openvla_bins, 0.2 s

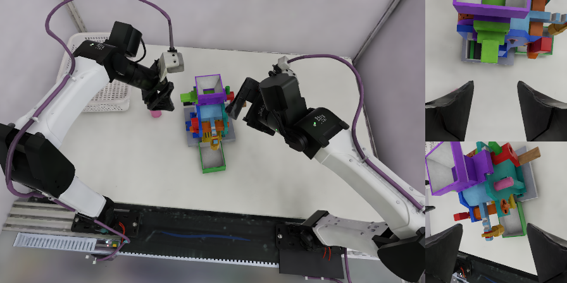R 81 -74 696, -31 -36 88, 84 32 43, 85. L -123 -124 749, 71 19 68, 22 85 -47, 57. Camera 829, 1 -46 -89

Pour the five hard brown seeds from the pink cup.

134 140 131 149 120 129 255 123 133 140 137 120 101 171
